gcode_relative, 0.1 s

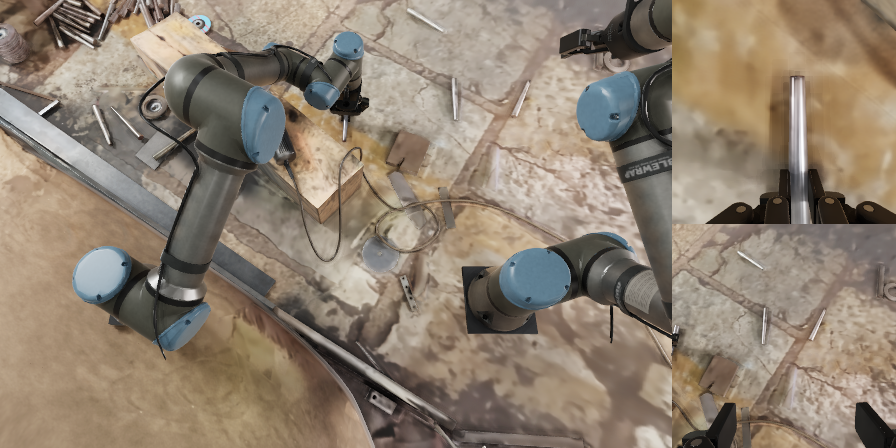R 367 -488 551, 48 0 -88, 0 -100 0, 88. L 584 -62 20, 0 0 -100, 6 100 0, 16. Camera -222 -30 1213, 36 0 -93, 1 -100 1

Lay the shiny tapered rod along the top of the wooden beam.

T2 G91 G1 X0.0 Y0.0 Z4.9 A0.0 B0.0 C0.0 S0.0
